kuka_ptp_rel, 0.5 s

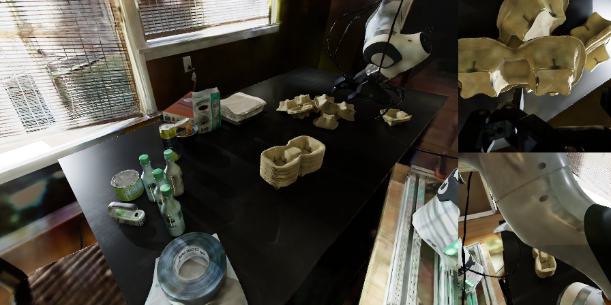R joints -34 33 -24 -118 114 149 -93, 384 -545 148, 63 -32 -71, 73 56 39, 83. Camera 199 506 540, 50 -64 -58, -80 -59 -4

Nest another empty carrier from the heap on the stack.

PTP_REL {A1 -0.14, A2 0.14, A3 0.09, A4 0.18, A5 -0.06, A6 -0.05, A7 0.00}
GRIP(82.7)
